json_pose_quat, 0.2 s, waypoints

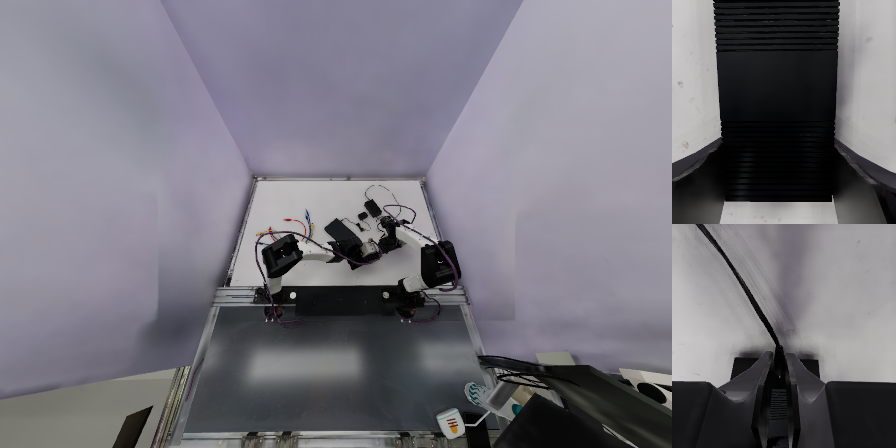R 215 -229 30, 4 -11 -99, -95 -32 -1, 7. L 178 -101 19, 20 -63 -75, -95 -30 0, 65. Camera -171 11 954, 52 0 -86, -1 -100 -1
{"right": {"position": [0.215, -0.229, 0.030], "rotation": [0.032, 0.809, -0.584, 0.050], "gripper": 0.007}, "left": {"position": [0.178, -0.101, 0.019], "rotation": [0.211, 0.753, -0.554, 0.286], "gripper": 0.065}}

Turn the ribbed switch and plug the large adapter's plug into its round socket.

{"right": {"position": [0.211, -0.219, 0.028], "rotation": [0.035, 0.810, -0.584, 0.044], "gripper": 0.000}, "left": {"position": [0.177, -0.100, 0.016], "rotation": [0.215, 0.752, -0.554, 0.285], "gripper": 0.050}}
